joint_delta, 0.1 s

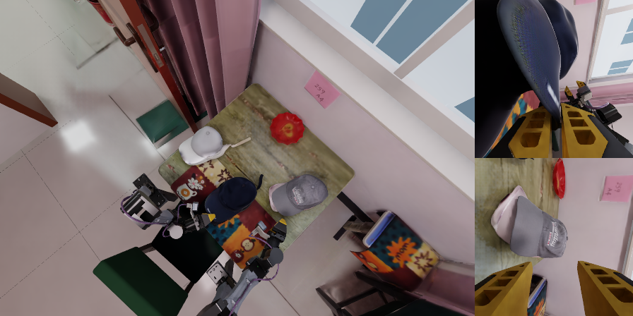R joints -3 77 31 25 -22 -97, 388 -269 161, 88 33 -33, 32 11 94, 49. L joints -86 113 29 78 -64 -86, 177 -29 110, 93 -35 -5, -2 -17 99, 7. Camera 275 -113 1256, 16 18 -97, 73 -68 -1

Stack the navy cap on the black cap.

R500500500500500500501 L502536497521509481497
